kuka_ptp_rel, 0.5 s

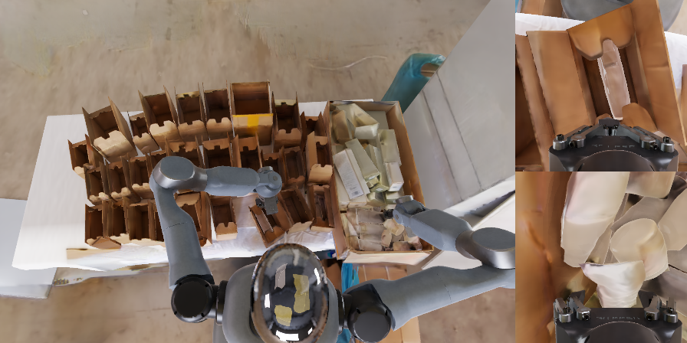R joints -119 -26 38 98 -81 23 -18, 417 -529 123, 31 -25 -92, -26 90 -34, 76. L joints 150 67 -89 -97 5 1 59, 394 41 115, 0 0 -100, -25 97 0, 0. Camera 4 54 1440, 39 3 -92, 7 -100 0

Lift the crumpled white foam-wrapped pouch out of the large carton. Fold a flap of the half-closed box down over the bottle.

R: GRIP(75.5)
L: PTP_REL {A1 -1.72, A2 -0.52, A3 -0.79, A4 -3.22, A5 -1.26, A6 1.79, A7 1.42}
